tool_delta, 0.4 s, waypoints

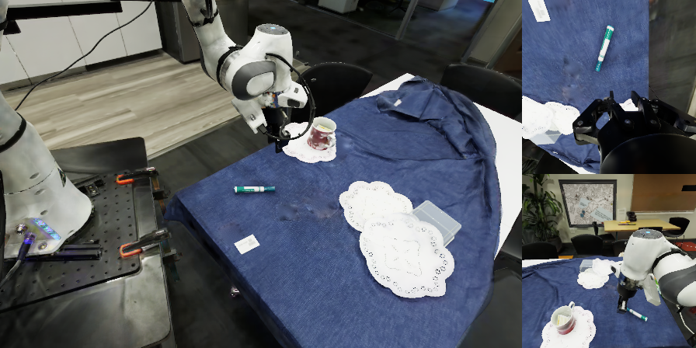R 91 545 657, 13 99 6, -46 1 89, 46. Camera 677, 6 72 69, 100 -9 0

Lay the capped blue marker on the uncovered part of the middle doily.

R581466510503500526501
